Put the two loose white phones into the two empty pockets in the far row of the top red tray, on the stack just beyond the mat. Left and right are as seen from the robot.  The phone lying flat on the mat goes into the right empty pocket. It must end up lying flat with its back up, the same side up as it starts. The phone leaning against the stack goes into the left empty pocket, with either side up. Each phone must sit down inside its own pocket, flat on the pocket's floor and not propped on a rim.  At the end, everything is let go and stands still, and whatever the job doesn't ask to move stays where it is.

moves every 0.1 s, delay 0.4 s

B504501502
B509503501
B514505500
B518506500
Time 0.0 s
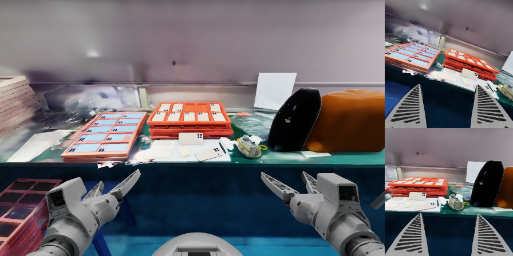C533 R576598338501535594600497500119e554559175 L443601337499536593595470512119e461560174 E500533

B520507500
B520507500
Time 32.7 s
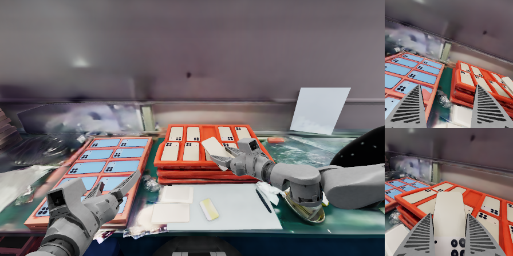C532 R529615381456542579586494551078e629535275 L441602334500536593595470512119e457561171 E500533

R499516557492516499490
R497513559493516499490
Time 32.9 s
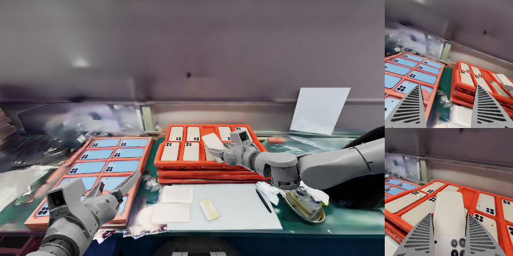C532 R529616393466546582591496540078e624535287 L441602334500536593595470512119e457561171 E500533

R494510560493515499490
R495512557492513499490
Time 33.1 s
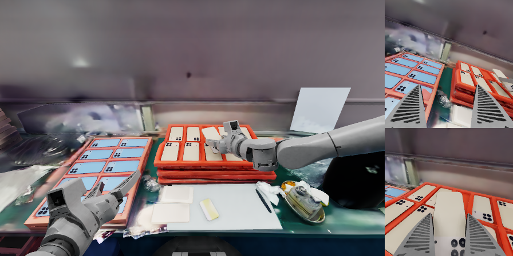C532 R528616407475549583596498529077e617537297 L441602334500536593595470512119e457561171 E500533

R495517548492508499490e445515521
R495522539491505499490e445517515
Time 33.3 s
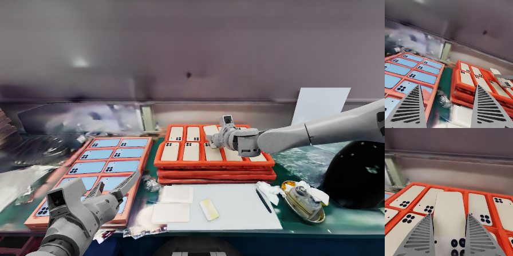C532 R529619419486555583599499517077e608540305 L441602334500536593595470512119e457561171 E500533

R499527523491503499490
R497520515493500500490
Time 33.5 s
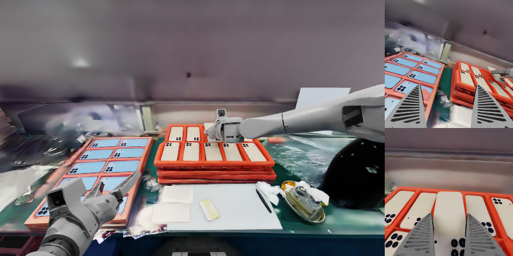C532 R529621431495559580600500506077e597542312 L441602334500536593595470512119e457561171 E500533

R497509508496500500490
R499502503
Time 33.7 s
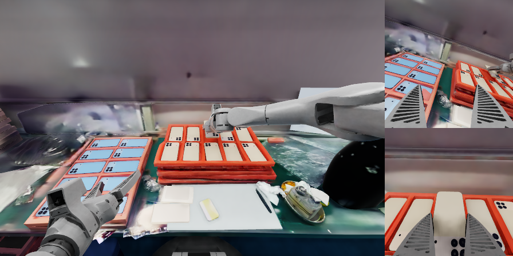C532 R528623441500564577600500500077e586544316 L441602334500536593595470512119e457561171 E500533

hold
hold
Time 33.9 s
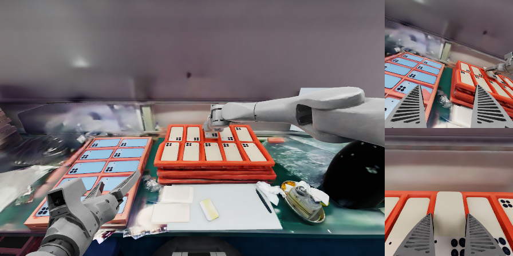C532 R528629446501568573600500499077e577546318 L441602334500536593595470512119e457561171 E500533

hold
hold
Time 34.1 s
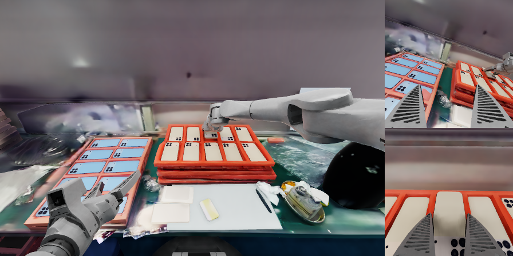C532 R528630447501570571600500499077e573547318 L441602334500536593595470512119e457561171 E500533

hold
hold
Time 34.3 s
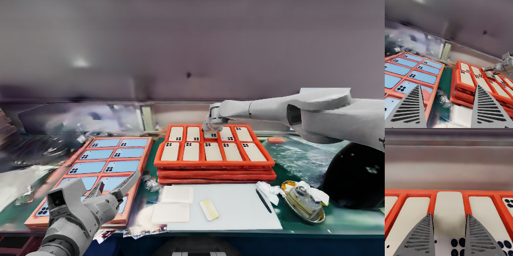C532 R527630447501570571600500499077e573547318 L441602334500536593595470512119e457561171 E500533

R500503500
R500507500501500499490
R500507500
R501504501
R501501501
R501501501
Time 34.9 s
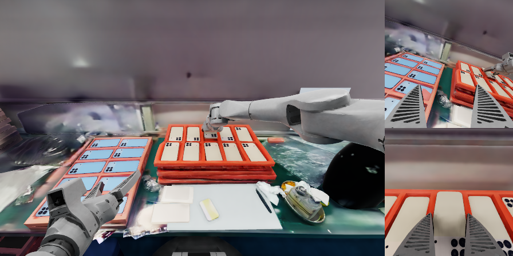C532 R527631447501570571600499498077e572547318 L441602334500536593595470512119e457561171 E500533

R501501501501500500514
R501500501501500500514
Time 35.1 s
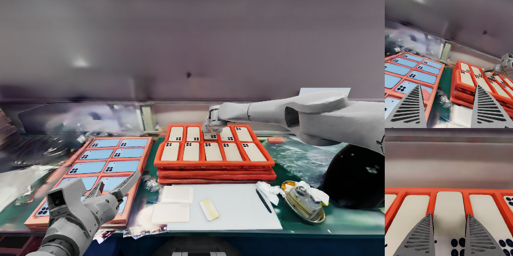C532 R527632447502570571600499498077e572548318 L441602334500536593595470512119e457561171 E500533

R501500501501500500512
hold
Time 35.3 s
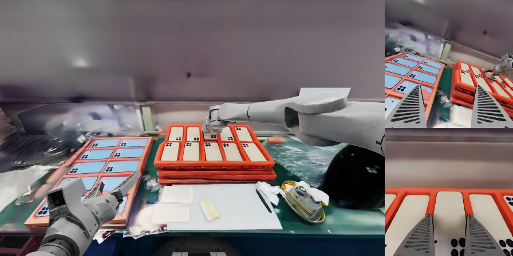C532 R527633447502570572600499498077e572549318 L441602334500536593595470512119e457561171 E500533

hold
hold
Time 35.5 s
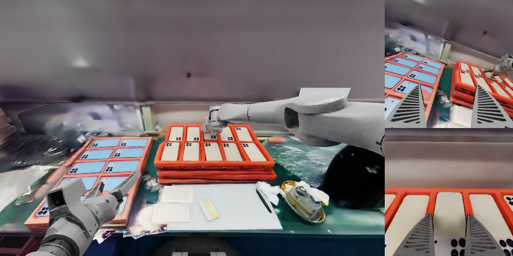C532 R527633447502570572600499498083e572549318 L441602334500536593595470512119e457561171 E500533

hold
R501488497
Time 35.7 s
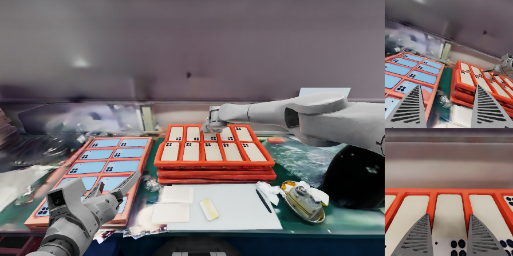C532 R527633447502569572600500498089e572549318 L441602334500536593595470512119e457561171 E500533

R501477495501500500500
R505467484505500500500
R507466471508500501500
R511467463510500501500
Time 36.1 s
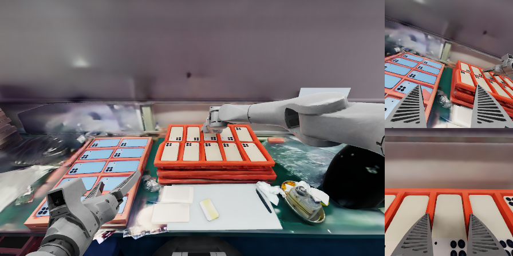C532 R527632446502569572600499498090e573548318 L441602334500536593595470512119e457561171 E500533

R512467462510501500500e546497480
R507479477506501501500e525501487
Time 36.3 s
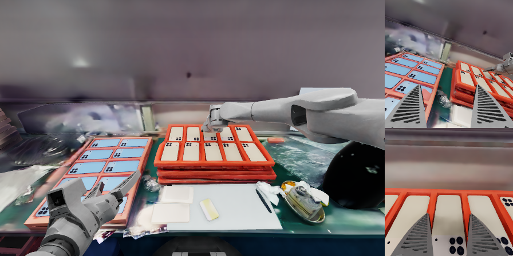C532 R528628444502568573600498499090e578546317 L441602334500536593595470512119e457561171 E500533

R503494493
R502499500
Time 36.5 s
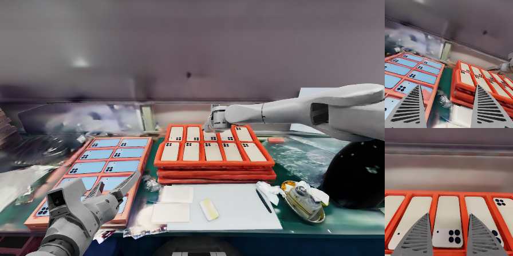C532 R529622437502563577600499499090e588544315 L441602334500536593595470512119e457561171 E500533

hold
R499498501
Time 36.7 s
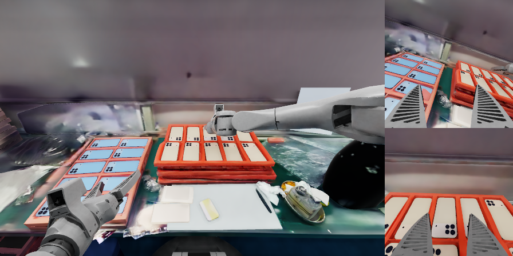C532 R531616430502558581600498499090e596543312 L441602334500536593595470512119e457561171 E500533

R499498501
hold
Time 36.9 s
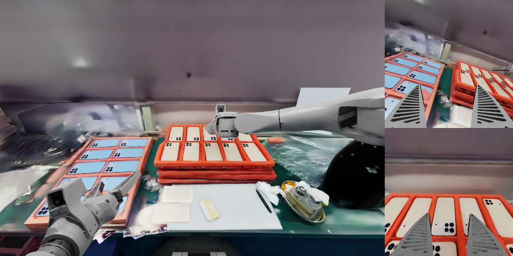C532 R531615429502558582600499498090e597544311 L441602334500536593595470512119e457561171 E500533

hold
hold
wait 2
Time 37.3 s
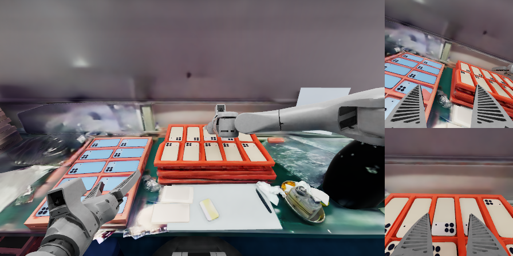C532 R531615429502558582600499498090e597544311 L441602334500536593595470512119e457561171 E500533

hold
hold
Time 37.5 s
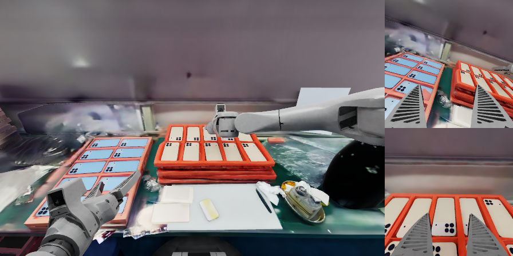C532 R531615430502558582600499498090e597544311 L441602334500536593595470512119e457561171 E500533

hold
hold
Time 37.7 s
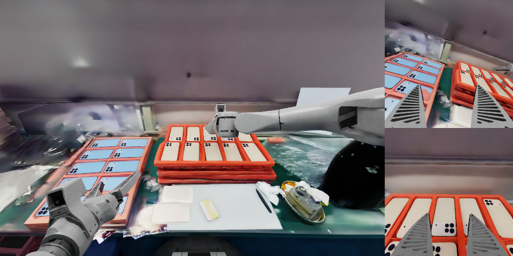C532 R531615430502558582600499498090e597544311 L441602334500536593595470512119e457561171 E500533

hold
hold
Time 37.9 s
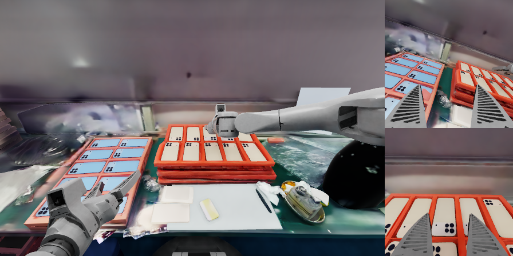C532 R531615430502558582600499498090e597544311 L441602334500536593595470512119e457561171 E500533

hold
hold
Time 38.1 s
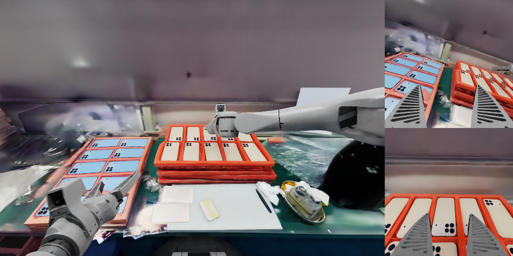C532 R531615430502558582600499498090e597544311 L441602334500536593595470512119e457561171 E500533

done
